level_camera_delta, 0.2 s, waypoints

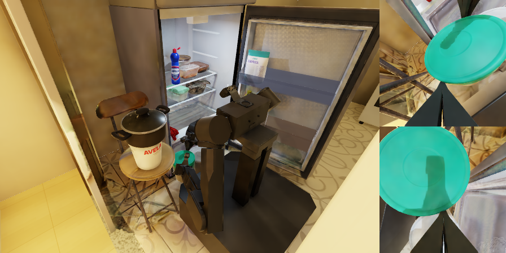R -17 916 1032, -27 89 -37, -77 3 64, 0. L -65 912 858, -32 60 73, 92 38 10, 0. Camera 1224, 0 56 83, 100 0 0

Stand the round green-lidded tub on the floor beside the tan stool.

R487506464496495498500 L491498512503511495500
